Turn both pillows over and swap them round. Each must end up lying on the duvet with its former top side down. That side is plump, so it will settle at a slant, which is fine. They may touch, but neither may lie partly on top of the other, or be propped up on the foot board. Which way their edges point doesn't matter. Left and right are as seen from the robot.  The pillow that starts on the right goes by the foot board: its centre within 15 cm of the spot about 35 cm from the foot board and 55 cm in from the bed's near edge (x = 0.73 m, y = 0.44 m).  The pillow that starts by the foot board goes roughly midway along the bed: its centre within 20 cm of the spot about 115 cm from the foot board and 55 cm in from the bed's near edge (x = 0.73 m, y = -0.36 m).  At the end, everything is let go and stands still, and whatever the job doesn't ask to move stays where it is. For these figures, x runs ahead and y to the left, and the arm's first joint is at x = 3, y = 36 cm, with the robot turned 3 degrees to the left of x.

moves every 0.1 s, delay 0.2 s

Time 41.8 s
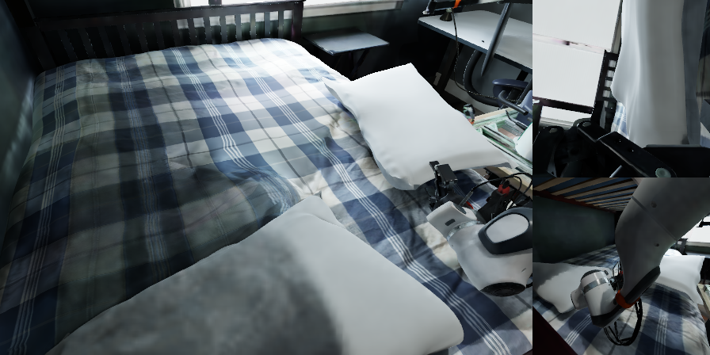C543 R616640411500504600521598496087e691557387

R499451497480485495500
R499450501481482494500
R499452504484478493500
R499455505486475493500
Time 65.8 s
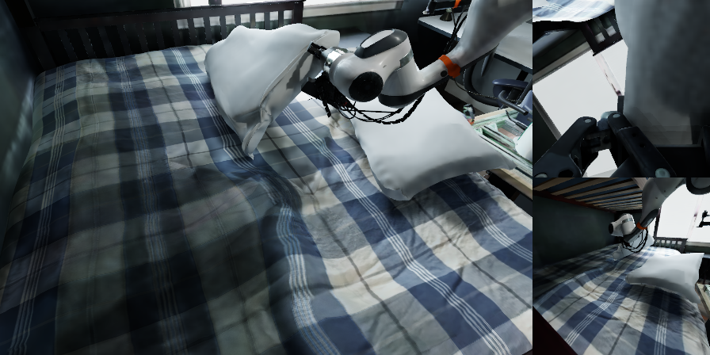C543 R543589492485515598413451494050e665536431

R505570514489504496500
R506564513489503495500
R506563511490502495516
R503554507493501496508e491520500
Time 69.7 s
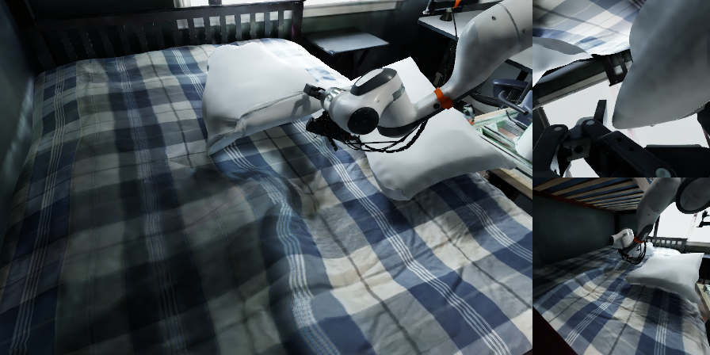C543 R547618487487528595406466497083e663544425

R540468493500496481500
R532484494500497488500
R525496495500498493500
R520502496500499496500
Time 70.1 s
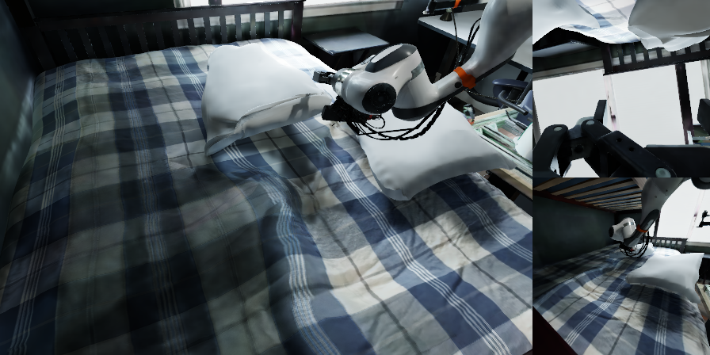C543 R554604485488529595401486492083e669533425

R517504495
R514503495
R512501495
R510500496
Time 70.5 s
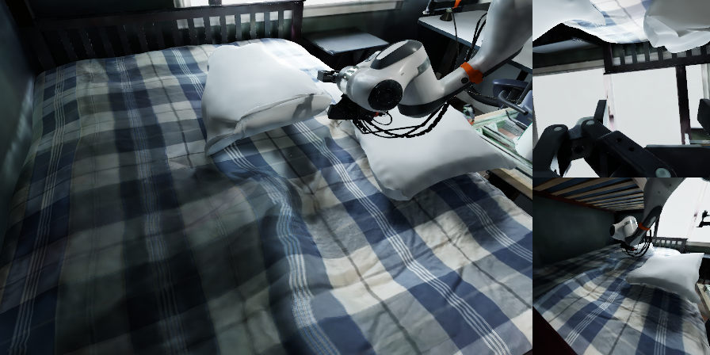C543 R557604485489529595401490491083e671530425

R507499499
R504500500
R501501501
R500501501
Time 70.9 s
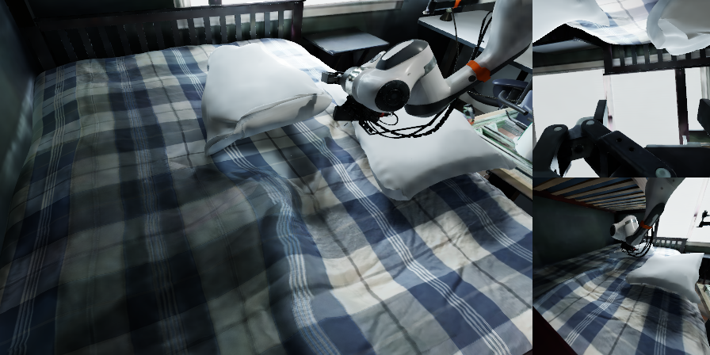C543 R559604484488530595401491490083e673528425

R498501501
R498501501
R498501501
R498501501
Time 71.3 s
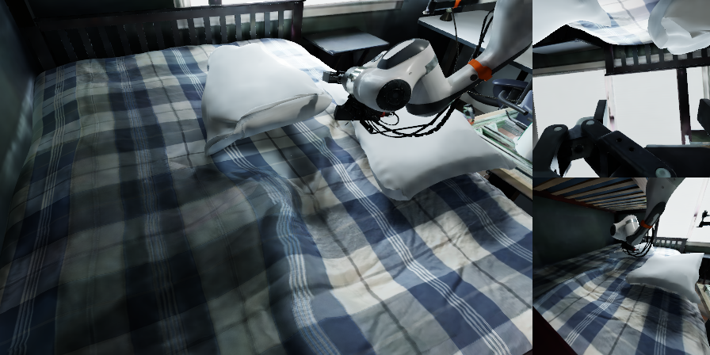C543 R560604484489530595401490491083e673527425

R498501501
R498501501
R498501501
R498501501
R502500515498501498500
R507500529495503496500
R511499541492503494500
R510500533491502494500
R512499532489502494500
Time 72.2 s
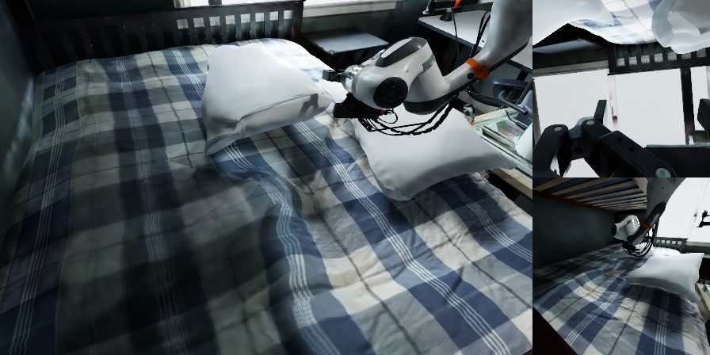C543 R561604489491530595401491493083e673527427

R515500531487502493500
R517501534485502492500
R514501525487501494500
R514501528487501494500
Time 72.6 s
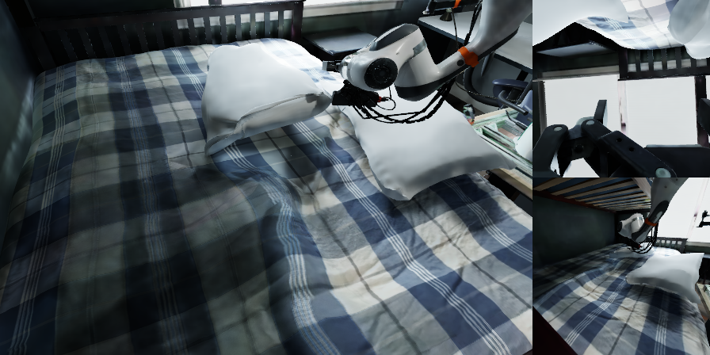C543 R564603501497536593400496499083e672524433

R515501530486501493500
R517502534485501492500
R513502525487500494500
R513501527487500495500
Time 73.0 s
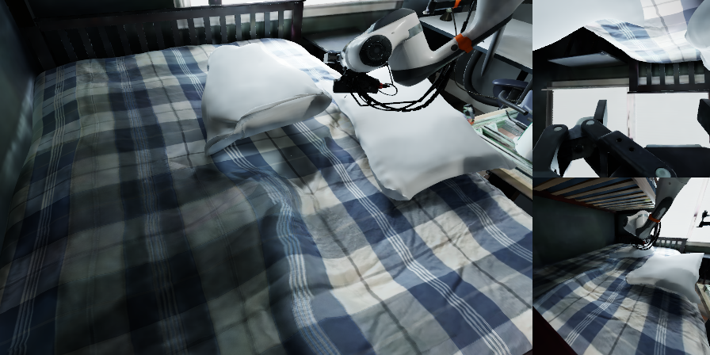C543 R568602513504545589400502503083e673521439

R514502529487501494500
R515502533486501493500
R511502525488500495500
R509500527488500496500
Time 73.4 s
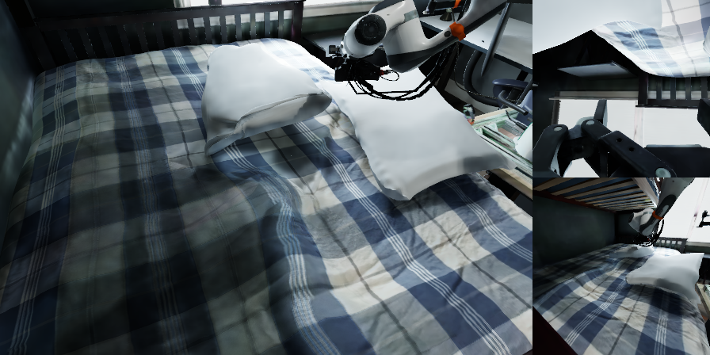C543 R572602524510552585401508506083e674519445

R509499529487501495500
R510499533486501494500
R505498525488500496500
R506500527488500496500
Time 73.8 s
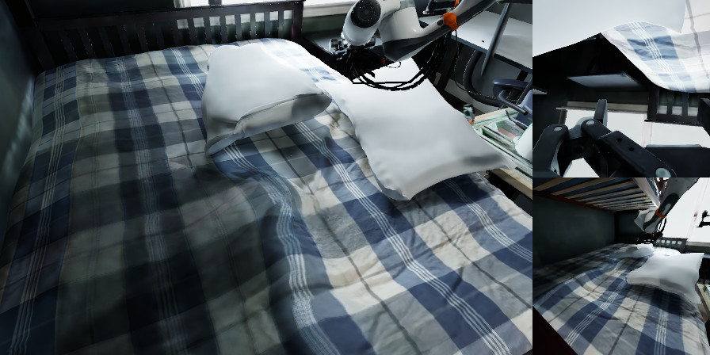C543 R577602533515557581401514509083e674519450

R506502528488500496500
R508503533487501495500
R510506538487501495500
R511510540488501495500
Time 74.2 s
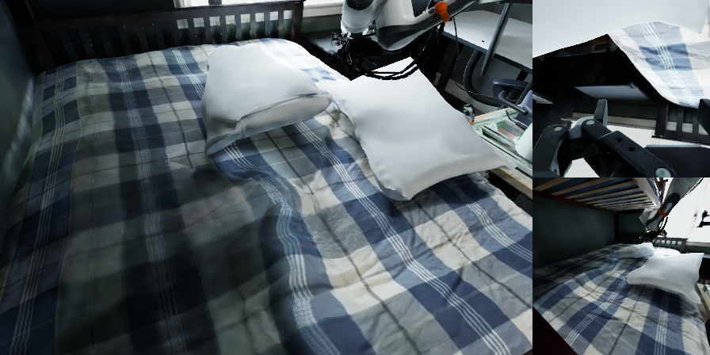C543 R581602544521563575402519510083e673519455

R510513539489502495500
R510519537490501495500
R509523536490501495500
R510525535490501495500
